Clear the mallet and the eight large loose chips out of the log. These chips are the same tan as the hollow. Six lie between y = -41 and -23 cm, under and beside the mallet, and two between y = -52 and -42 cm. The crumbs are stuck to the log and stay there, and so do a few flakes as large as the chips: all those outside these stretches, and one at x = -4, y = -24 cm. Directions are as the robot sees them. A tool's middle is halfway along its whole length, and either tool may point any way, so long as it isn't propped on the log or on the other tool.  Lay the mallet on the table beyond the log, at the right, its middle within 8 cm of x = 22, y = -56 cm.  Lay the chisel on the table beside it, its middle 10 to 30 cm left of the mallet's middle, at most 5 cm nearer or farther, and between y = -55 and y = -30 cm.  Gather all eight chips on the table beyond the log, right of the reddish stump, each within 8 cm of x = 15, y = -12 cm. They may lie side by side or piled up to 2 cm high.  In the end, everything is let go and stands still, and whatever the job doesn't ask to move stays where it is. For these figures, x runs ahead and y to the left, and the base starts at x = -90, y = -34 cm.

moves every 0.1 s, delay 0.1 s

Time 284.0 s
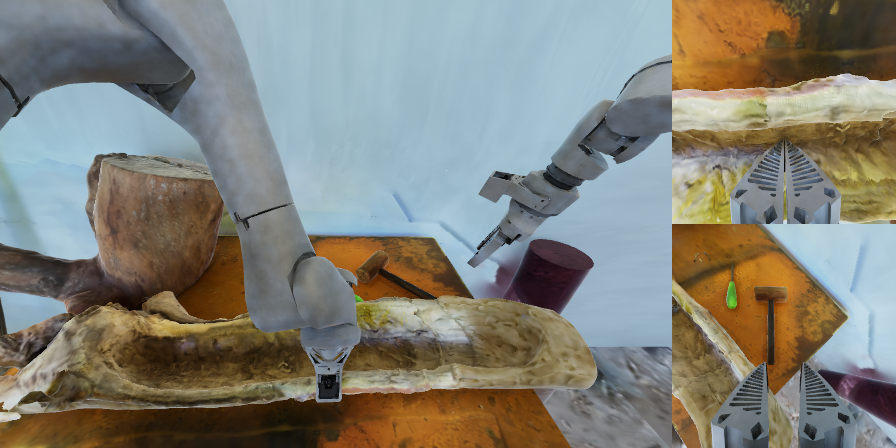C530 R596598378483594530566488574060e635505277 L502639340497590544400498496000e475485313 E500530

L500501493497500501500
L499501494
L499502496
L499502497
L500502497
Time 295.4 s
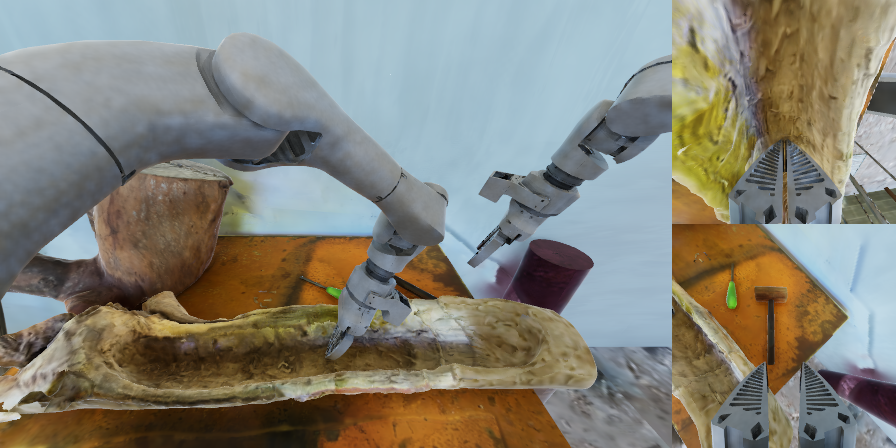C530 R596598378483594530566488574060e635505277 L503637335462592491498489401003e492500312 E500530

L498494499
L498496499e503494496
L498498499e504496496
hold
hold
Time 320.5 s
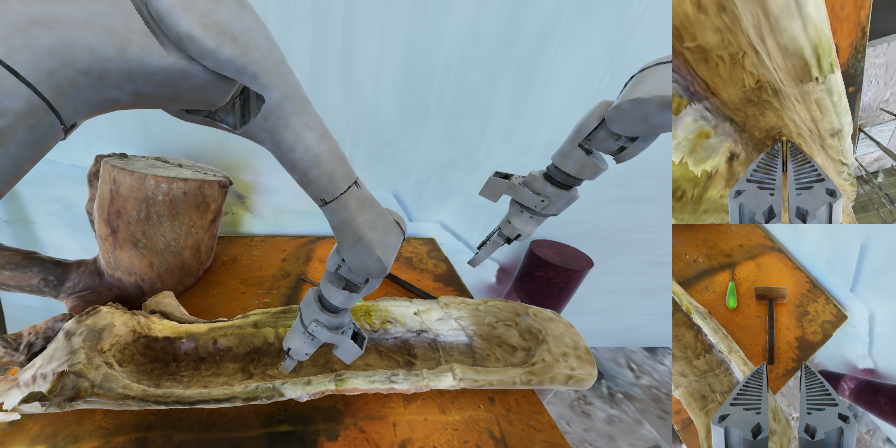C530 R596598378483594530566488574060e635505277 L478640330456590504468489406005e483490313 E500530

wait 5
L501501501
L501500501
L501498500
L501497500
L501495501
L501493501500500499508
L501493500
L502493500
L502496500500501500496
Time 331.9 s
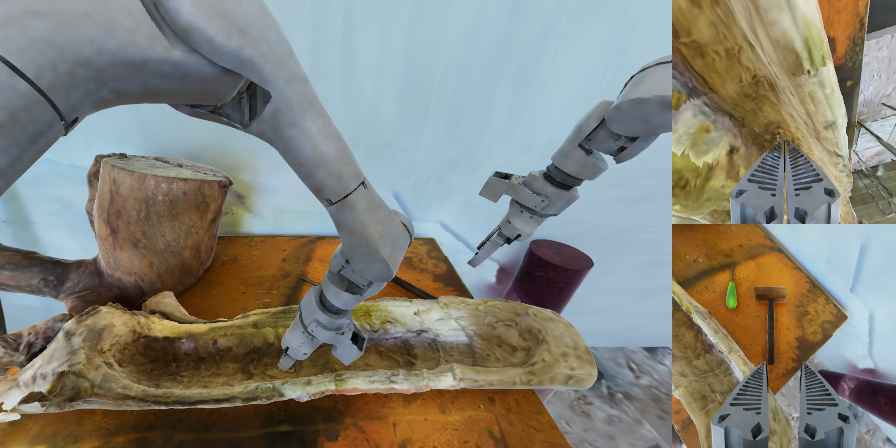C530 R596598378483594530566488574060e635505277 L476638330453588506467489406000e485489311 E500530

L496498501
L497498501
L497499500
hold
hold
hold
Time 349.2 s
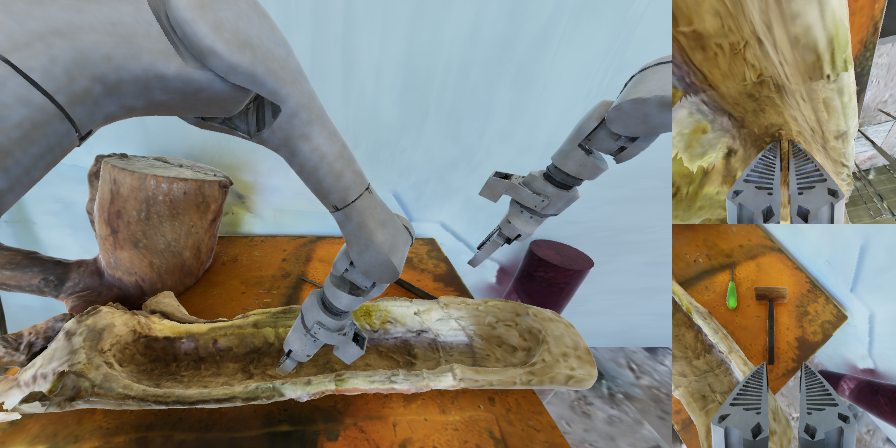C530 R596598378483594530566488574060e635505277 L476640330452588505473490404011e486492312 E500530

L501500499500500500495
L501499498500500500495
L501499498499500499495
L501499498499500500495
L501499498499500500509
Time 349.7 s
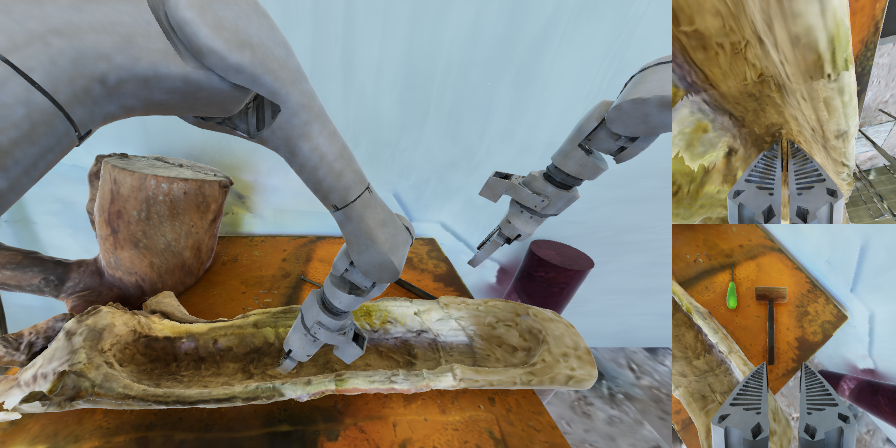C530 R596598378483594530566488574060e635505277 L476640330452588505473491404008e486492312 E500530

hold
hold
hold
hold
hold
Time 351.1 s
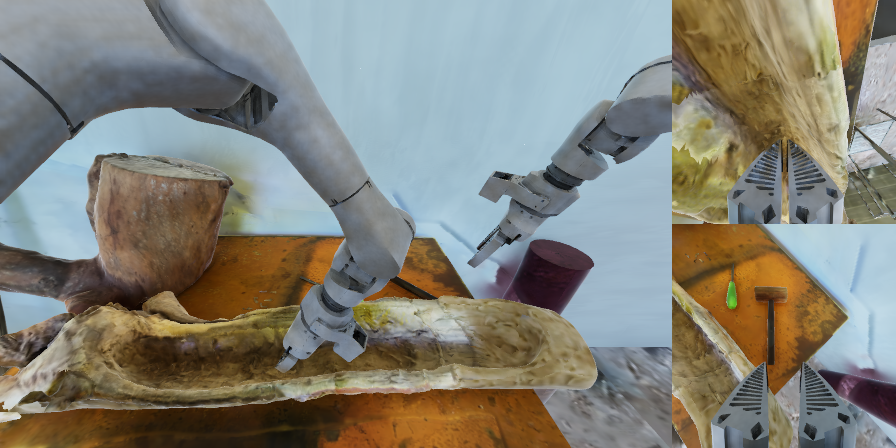C530 R596598378483594530566488574060e635505277 L477637329452588504473490404008e486490311 E500530

L499496501
L499498501
hold
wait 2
L500494500500500499500
L499488500
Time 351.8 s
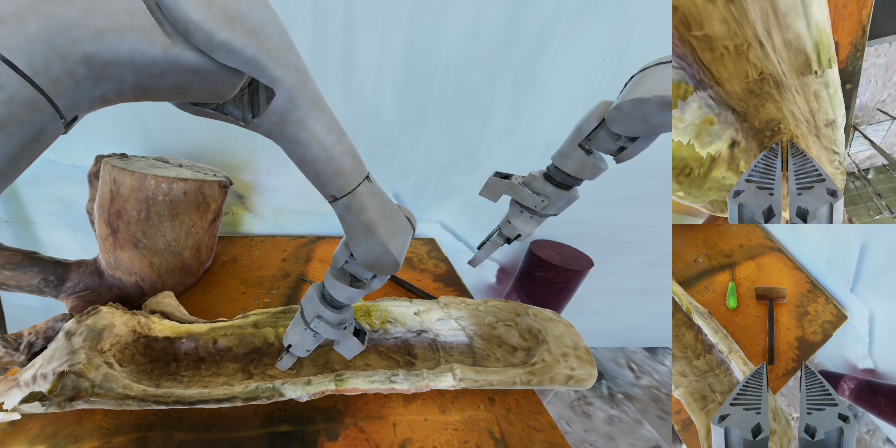C530 R596598378483594530566488574060e635505277 L476636330453588504473490404008e484487310 E500530

L498472502500500496500
L497460504500500494500
L495451510500499492500
L494448515500498491500
L492463525500498490500
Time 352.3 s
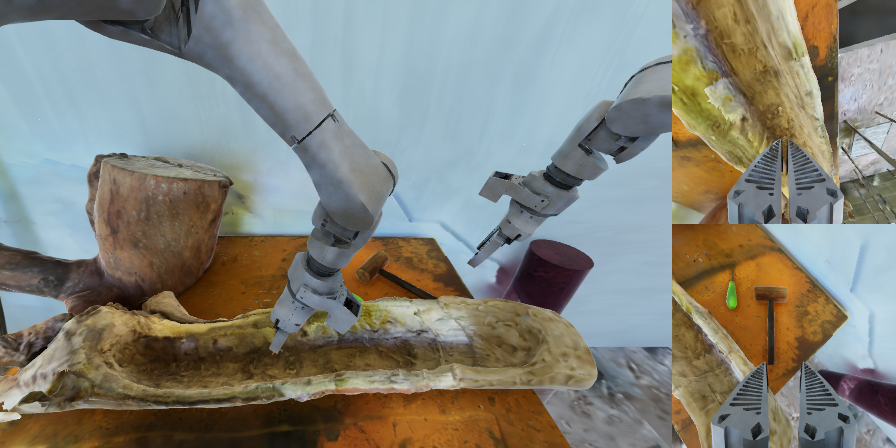C530 R596598378483594530566488574060e635505277 L475619331460592503472491404008e473473305 E500530

L490480533500499490500
L491490533500499491500
L492494533500499491500
L492497535500499491500e466506507
L492499536499499491500e468510509
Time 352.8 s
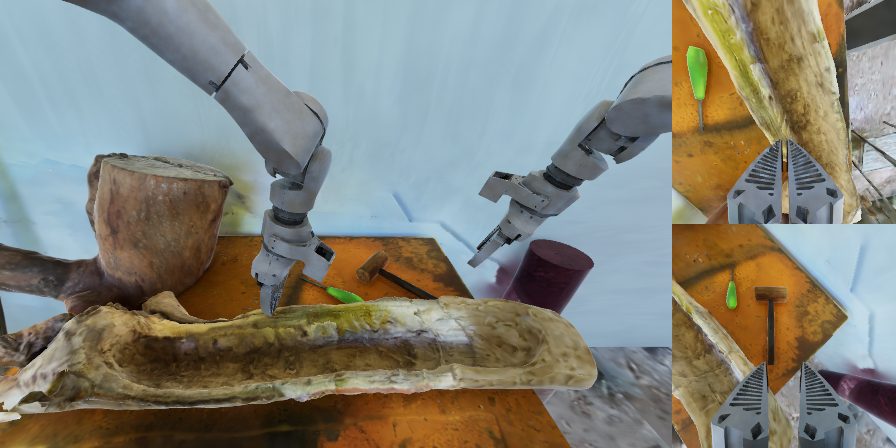C530 R596598378483594530566488574060e635505277 L469611347475597503471495404008e455466302 E500530

L495502520499498494500
L495504521499498495500
L492505529499499493500
L490505536499499492500
L491512533499499493500
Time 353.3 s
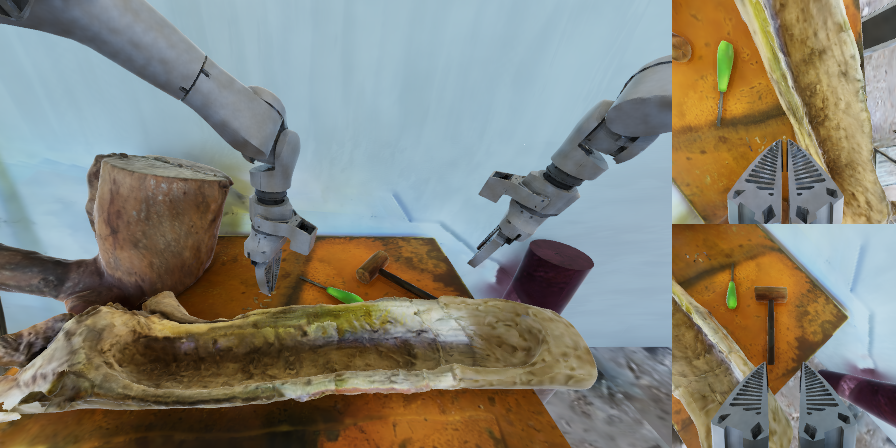C530 R596598378483594530566488574060e635505277 L465611361486599502472498404008e444471305 E500530

L492519531499499494500e486525518
L491522528499499495500e488528519
L492525527499499496500
L493527526499499496500
L493529525499500496500
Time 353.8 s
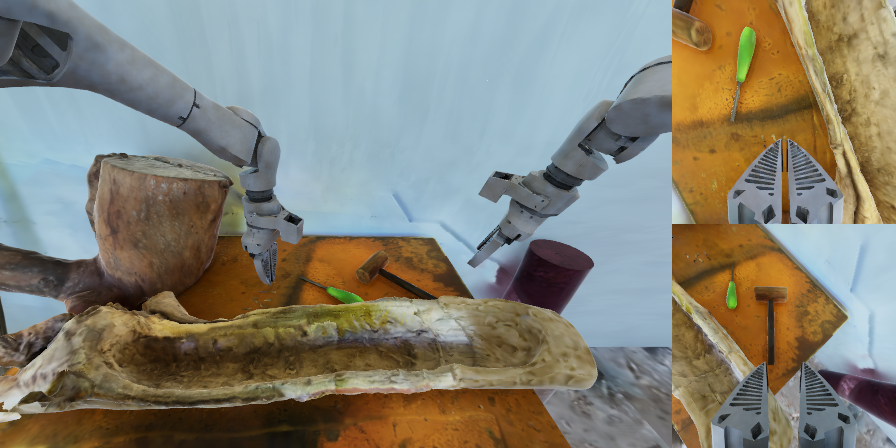C530 R596598378483594530566488574060e635505277 L461619377495600501473500404007e439482313 E500530

L495519514
L496521511499499498500
L496525514
L495528514499500498500
L498519508e498520508
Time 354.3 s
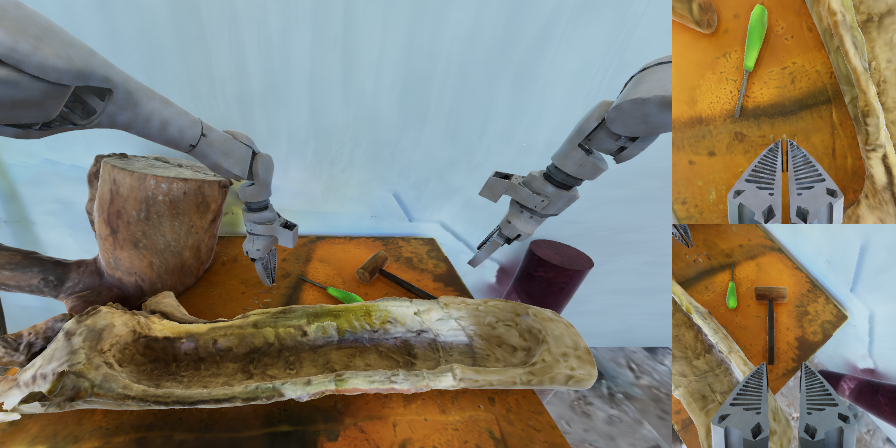C530 R596598378483594530566488574060e635505277 L459631386500600501473500404007e439494319 E500530

L499517503
L499517500
L498517500
L499514501
L500512501
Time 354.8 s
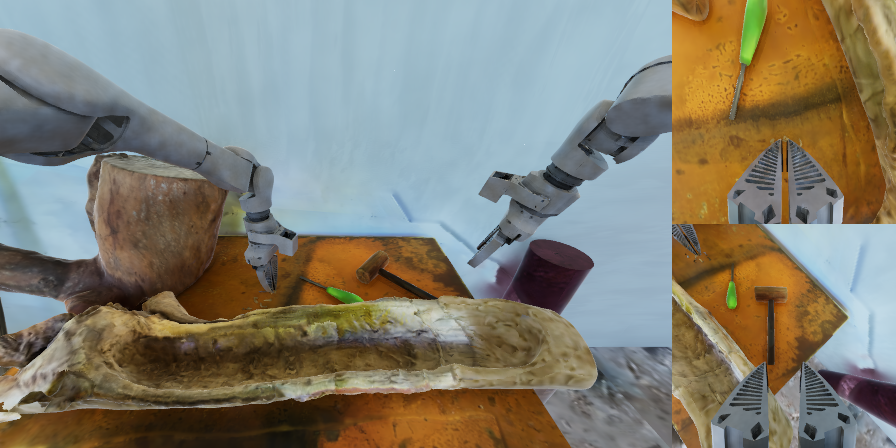C530 R596598378483594530566488574060e635505277 L458638386500600500473500404007e439500322 E500530

L500509501
L500507501
L500507501
L500507501
L500507501
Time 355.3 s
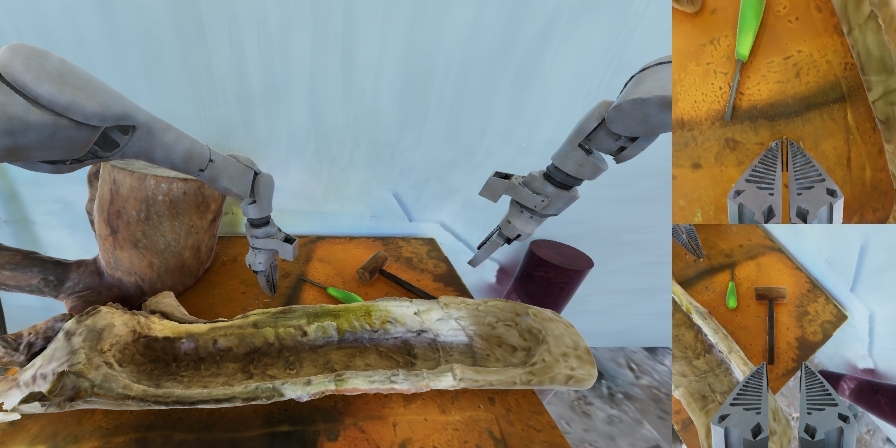C530 R596598378483594530566488574060e635505277 L458641386500600500473500404007e440502322 E500530

L500506502
L500504502500500500519
L500503501500500500519
L500502501500500500511
hold
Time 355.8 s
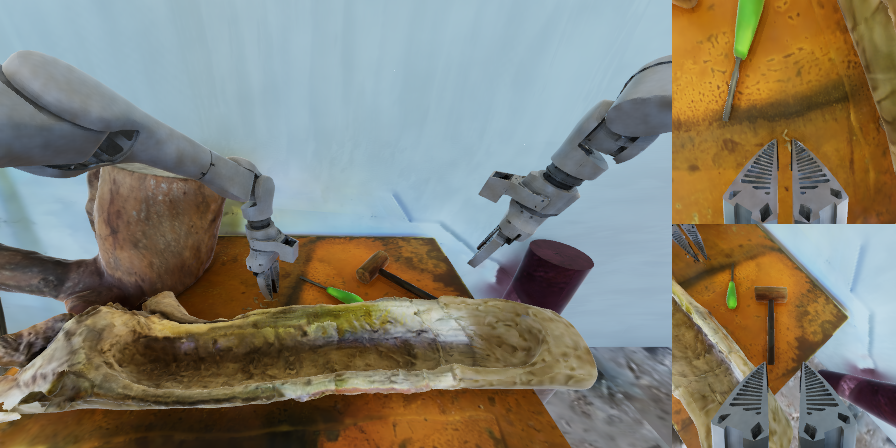C530 R596598378483594530566488574060e635505277 L458643386500600500473500404025e440503323 E500530

hold
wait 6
L500493499500499501500
L500487498501499502500
L500471492501498505500
L501458487500498508500
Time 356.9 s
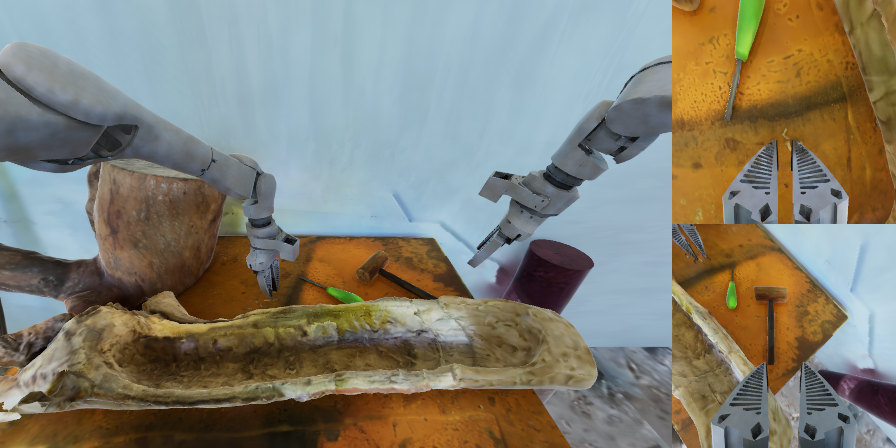C530 R596598378483594530566488574060e635505277 L458638385497600500473500404025e441498321 E500530

L506451478500497509500
L509452470500497510500
L511455462500497510500
L513459458501497510500e511465480
L511472460501497509500e510476485
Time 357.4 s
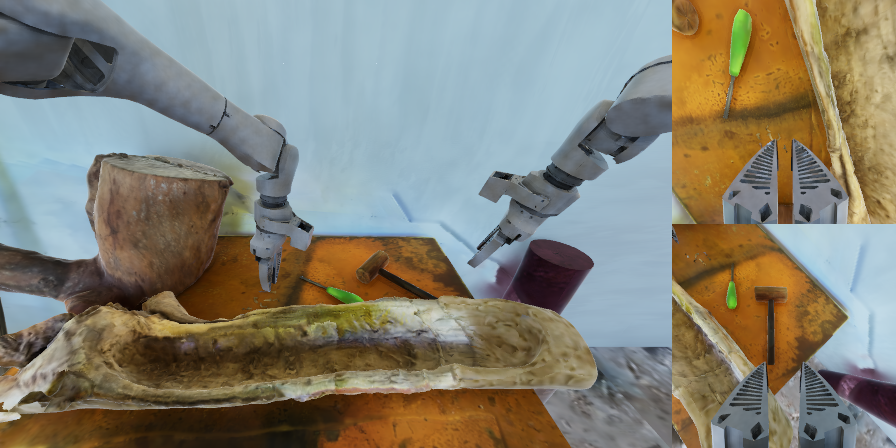C530 R596598378483594530566488574060e635505277 L463618372482598500477496403025e446482314 E500530

L508485462500497508500
L508490465500498508500
L505493477500499505500
L505497477500498505496
L508499469500497506500
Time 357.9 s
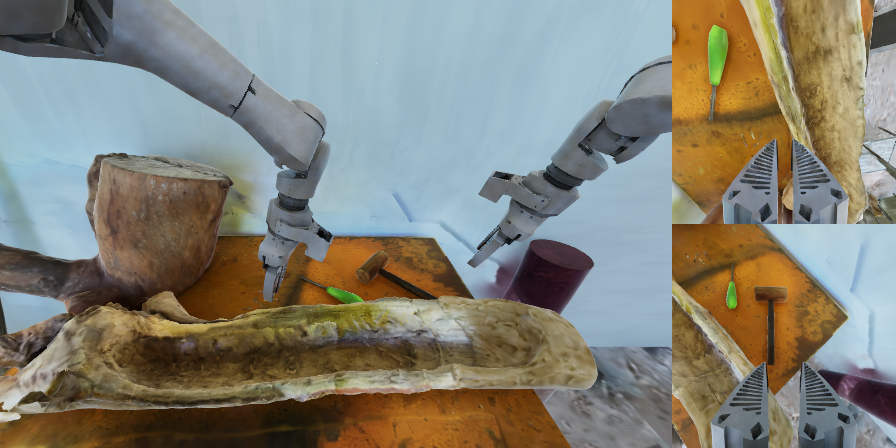C530 R596598378483594530566488574060e635505277 L468612356471596500480494402024e453475310 E500530

L509500463500498507500
L503501475499499505500
L503503475499499505500
L508504468500498507500
L509505462500498508500
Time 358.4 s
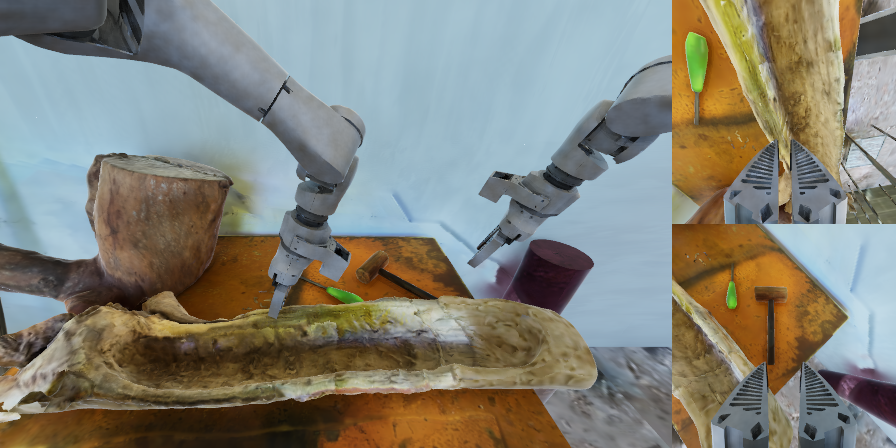C530 R596598378483594530566488574060e635505277 L474612343464593499483493402021e460475309 E500530

L502504474499498506500
L500516482499498504500e527506498
L503528485500498504500e533513501
L508530487500500504500
L503520489499500503500
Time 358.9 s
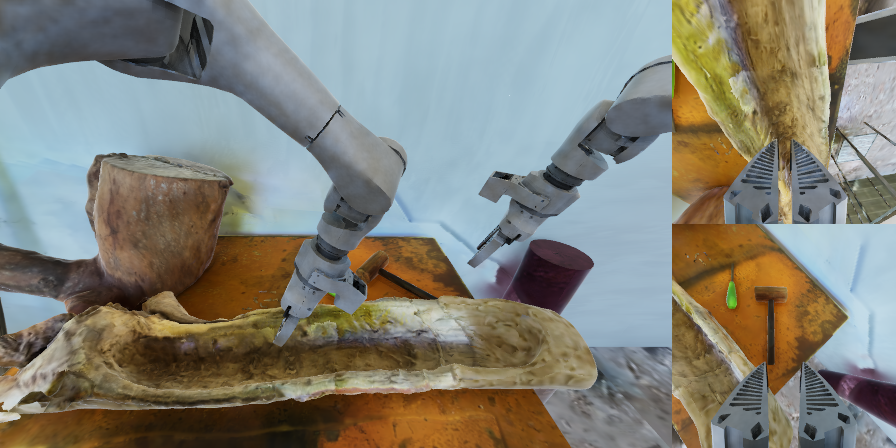C530 R596598378483594530566488574060e635505277 L478620333456590498486492401021e473479310 E500530

L500518492
L499519495500499502500e522508496
L499520494e527507493
L504515499
L502511498
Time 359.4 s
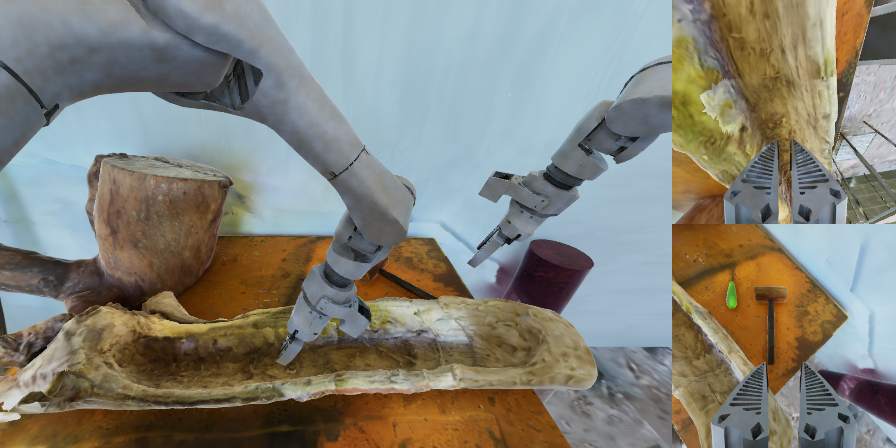C530 R596598378483594530566488574060e635505277 L479630330454589498487491401021e482486311 E500530

L500510496499499501500
L499507496e512504496
L499505497e511502495
L500504498
L499504497
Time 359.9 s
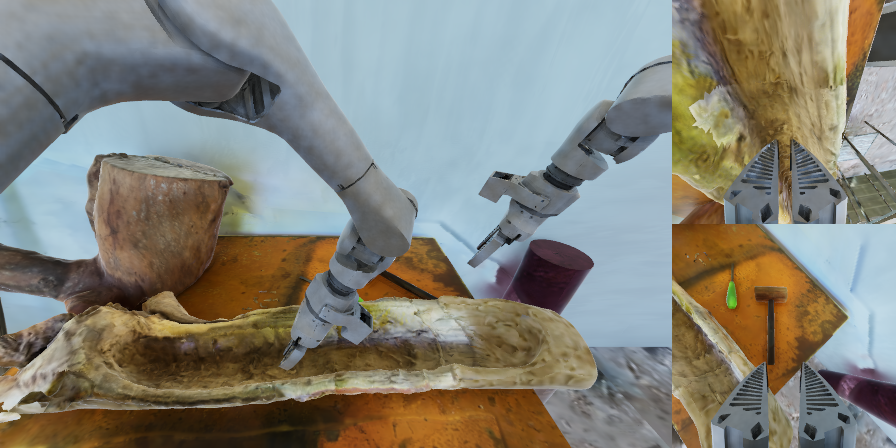C530 R596598378483594530566488574060e635505277 L479634330453588498487491401021e486489310 E500530

L499505497
L499506497
L499506497500499501500
L499504497
L498501497
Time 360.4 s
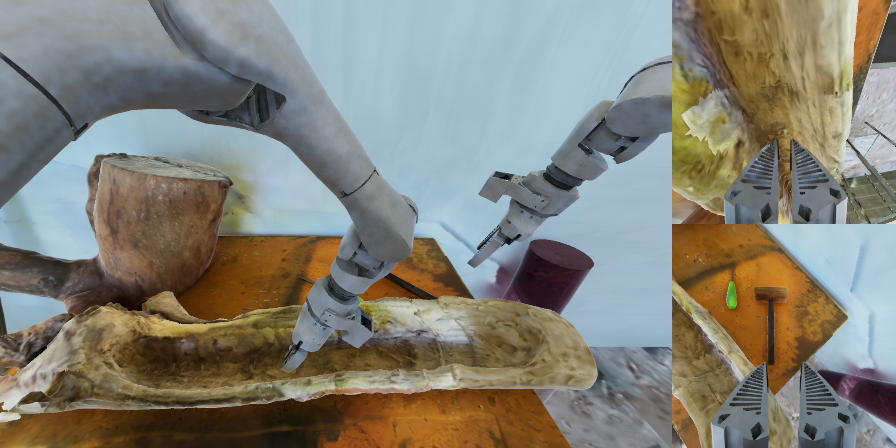C530 R596598378483594530566488574060e635505277 L480636330453588498487491401021e487490311 E500530

L497499498
L497499498
L497499498
L496499498
L497499499
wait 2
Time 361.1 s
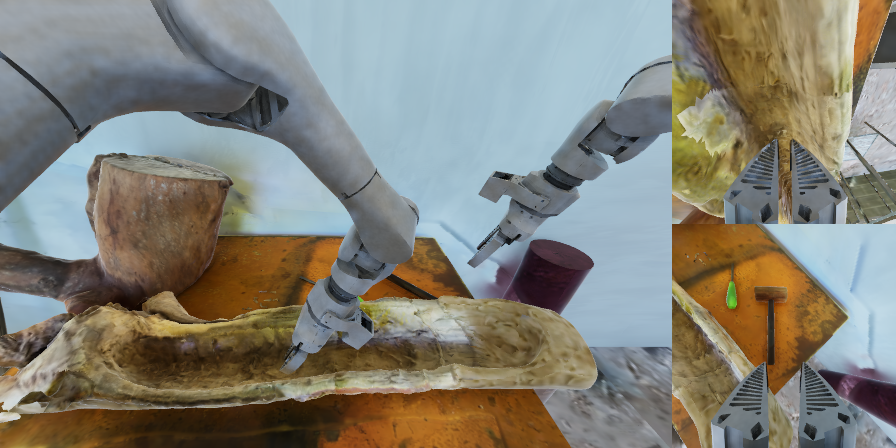C530 R596598378483594530566488574060e635505277 L479636329453588498487491401021e488491311 E500530

hold
L500501499500499500495
L500502499500498500495
L500503500500497500495
L500504500500497500495
L500504500
L501504500
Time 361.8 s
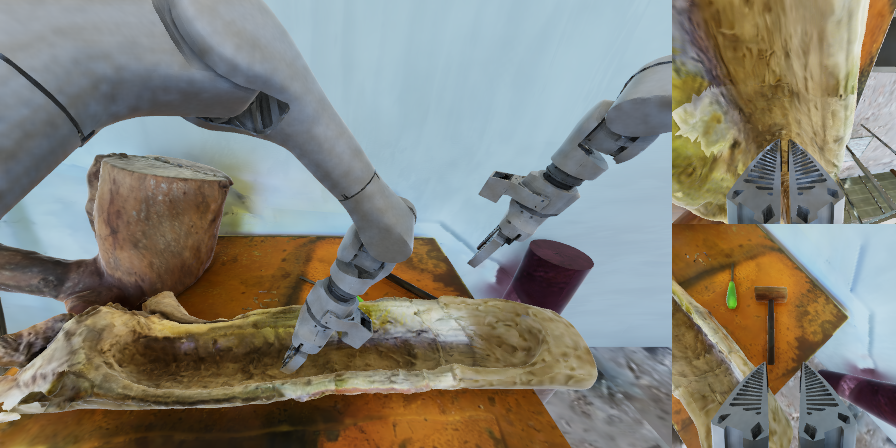C530 R596598378483594530566488574060e635505277 L479637329453588496491491401011e488492311 E500530

L501503500
L500503500
L500503500
L501502500
hold
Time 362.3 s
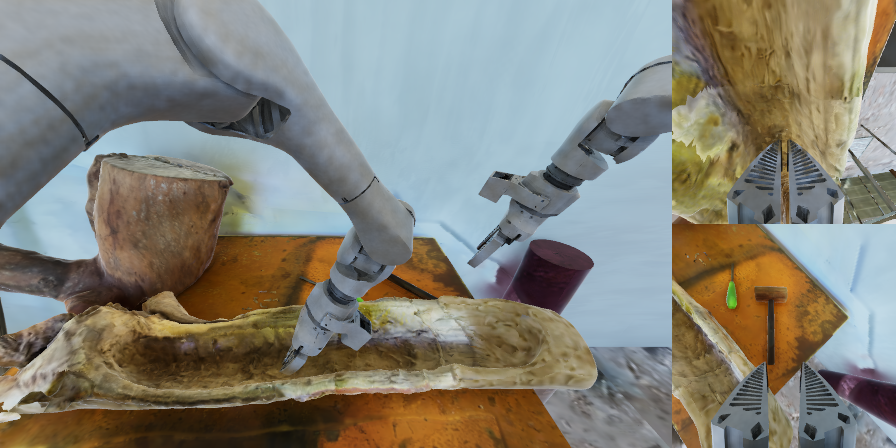C530 R596598378483594530566488574060e635505277 L479638329453588496492491401010e488493312 E500530

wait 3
L501502501
L501503502
L501502501
L501502501
L501502501
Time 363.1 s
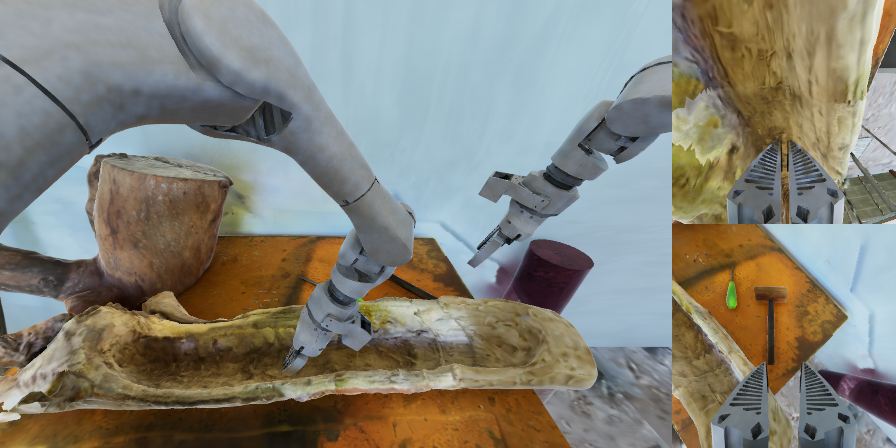C530 R596598378483594530566488574060e635505277 L479639329453588496492491401010e488494312 E500530

hold
hold
L500501501
L500502501
L500502501
L500502501
L500502501
L500502501
L500502501
L500502501
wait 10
L500502501
L500502501
L500502501
L500503501
L500503501
L500502501
L500502501
L500502501
L501502501
L501502501
L500502501
L500502501
L500502501
L501502501
L501502501
L500502501
L500502500
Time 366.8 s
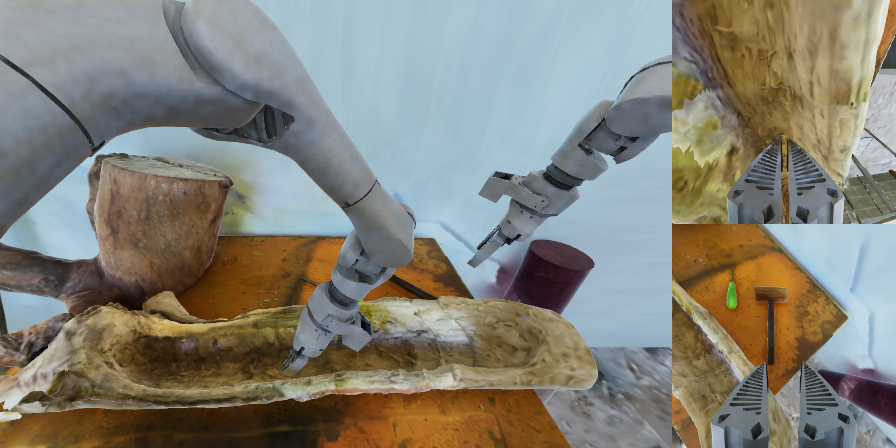C530 R596598378483594530566488574060e635505277 L479640329452588496492491401009e488494312 E500530

L500502500
L501502501499501500495
L501502501499501500495
L501502500500501500495
L501502500500501499495
L501502500500500499495
